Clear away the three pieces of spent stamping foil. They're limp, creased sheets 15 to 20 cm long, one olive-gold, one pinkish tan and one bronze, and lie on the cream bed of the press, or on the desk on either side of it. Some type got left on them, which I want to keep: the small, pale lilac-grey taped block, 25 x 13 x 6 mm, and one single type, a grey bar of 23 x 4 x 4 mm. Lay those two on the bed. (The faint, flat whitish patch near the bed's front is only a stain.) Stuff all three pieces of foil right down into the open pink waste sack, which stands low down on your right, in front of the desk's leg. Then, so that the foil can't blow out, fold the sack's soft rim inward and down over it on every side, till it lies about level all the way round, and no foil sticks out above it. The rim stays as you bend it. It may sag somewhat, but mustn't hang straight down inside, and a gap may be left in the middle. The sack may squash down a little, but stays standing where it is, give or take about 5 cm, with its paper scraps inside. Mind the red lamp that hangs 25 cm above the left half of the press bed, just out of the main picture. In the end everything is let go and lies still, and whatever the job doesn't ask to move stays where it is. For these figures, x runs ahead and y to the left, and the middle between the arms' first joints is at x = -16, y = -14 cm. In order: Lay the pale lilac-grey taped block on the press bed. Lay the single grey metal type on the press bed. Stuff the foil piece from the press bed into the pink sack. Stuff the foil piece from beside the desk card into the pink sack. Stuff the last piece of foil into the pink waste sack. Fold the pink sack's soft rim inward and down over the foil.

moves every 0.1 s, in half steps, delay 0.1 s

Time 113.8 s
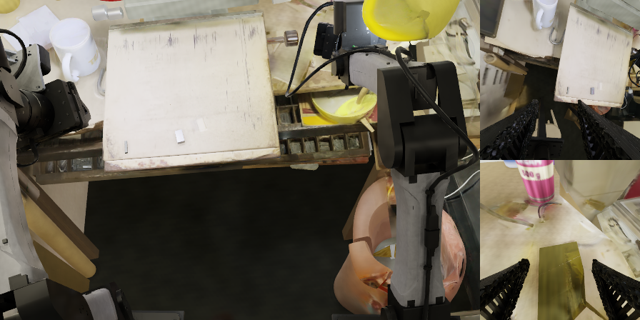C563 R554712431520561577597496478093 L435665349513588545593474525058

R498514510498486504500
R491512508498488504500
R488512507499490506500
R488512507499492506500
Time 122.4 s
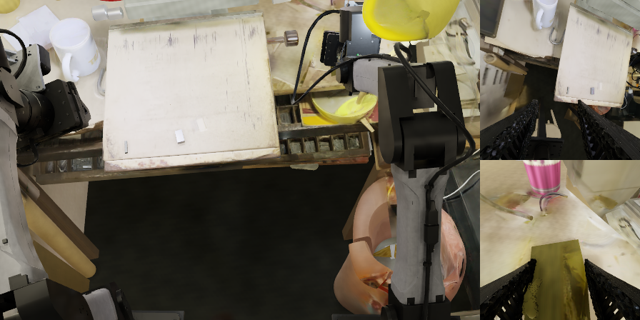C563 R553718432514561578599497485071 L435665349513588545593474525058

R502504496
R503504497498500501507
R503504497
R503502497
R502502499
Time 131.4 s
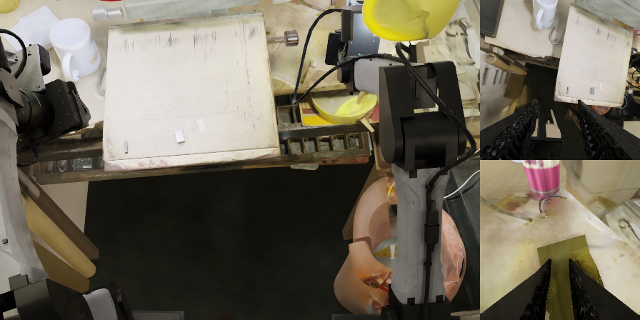C563 R554717432513560579599498485026 L435665349513588545593474525058

R499508496497500500506
R499506496
R498506494
R498508494497500500506
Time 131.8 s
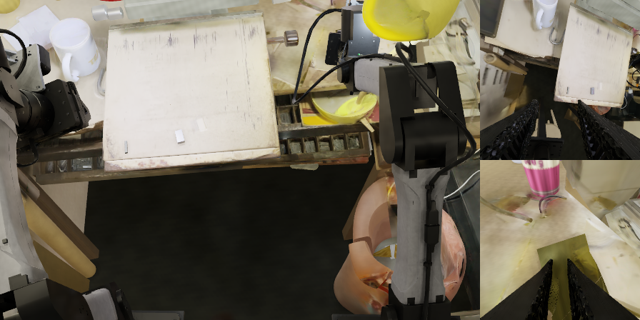C563 R554717432513560579599498485023 L435665349513588545593474525058

R498508494
R498506494497500500506
R498508494497498500506
R498508494
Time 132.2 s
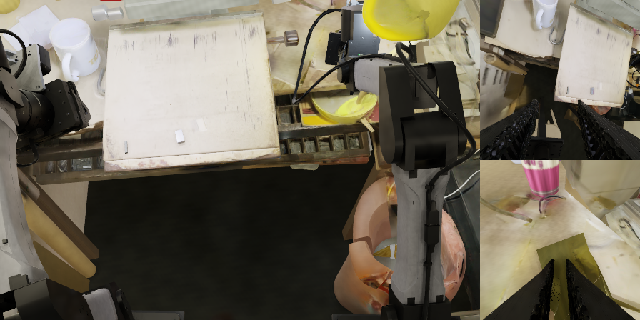C563 R554717433513560579599499484019 L435665349513588545593474525058

R498508494496498498506
R498508494
R498508494496498498506
R498508494
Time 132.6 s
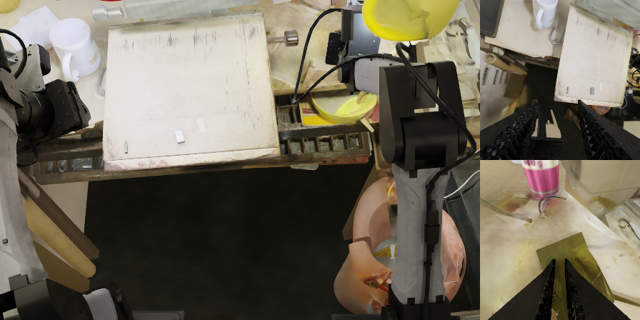C563 R554717433513560579599499484016 L435665349513588545593474525058

R498508494496498498506
R496508495
R496508495496498498506
R496508495
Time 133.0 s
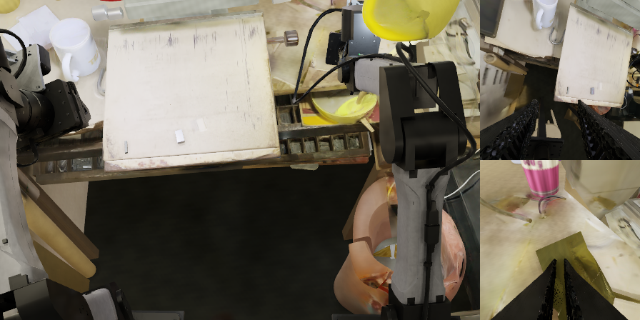C563 R554717433513560579599499484014 L435665349513588545593474525058

R496508495
R489508493496498498514
R481508492496498498506
R467508485
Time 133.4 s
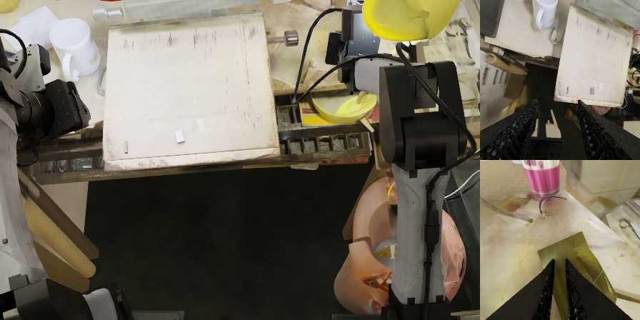C563 R554717433513560579599499485020 L435665349513588545593474525058

R454508478
R459508479
R453508471
R449508466
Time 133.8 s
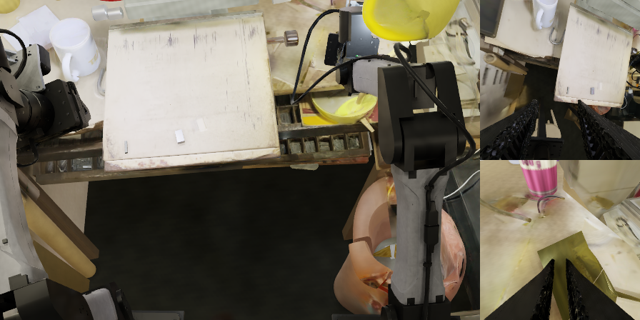C563 R554717432516560579598498482019 L435665349513588545593474525058

R446508462496494501500
R447508466496494501500
R452506470496494501500
R456506471496494501500
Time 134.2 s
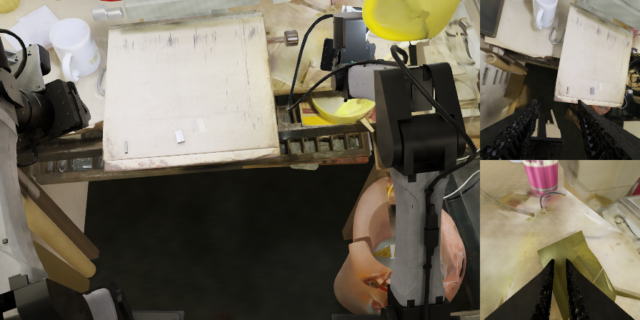C563 R552717428517559579598497481019 L435665349513588545593474525058

R456506469496492501500
R458506467496492501500
R459506469496492501500
R461506478496492501500
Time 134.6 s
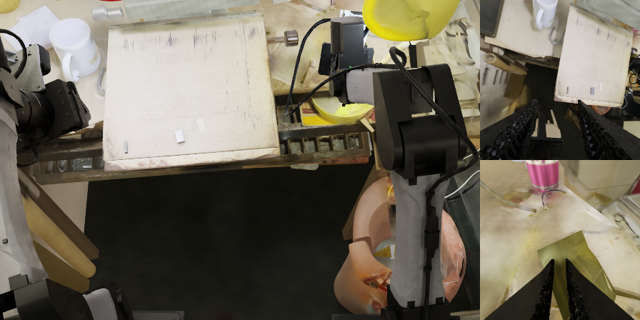C563 R551717425517560578598497481019 L435665349513588545593474525058

R462506482496492501500
R463506486496492501500
R463504486496492501500
R463506486496492501500
R463504486496492501500
R463504486496492501500
R463506486496492501500
R463490486496492501500
R463476486496492501500
R463460486496492501500
